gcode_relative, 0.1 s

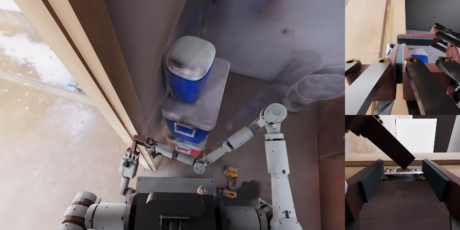R 323 189 906, 34 94 1, 0 -1 100, 56. L 309 197 903, 62 -29 73, -42 -91 1, 0. Camera 41 -2 1716, 46 3 -89, 2 -100 -2

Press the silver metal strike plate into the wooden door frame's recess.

T1 G91 G1 X0.0 Y0.0 Z0.0 A0.0 B0.0 C0.0 S53.5
T2 G91 G1 X1.8 Y-0.3 Z-0.5
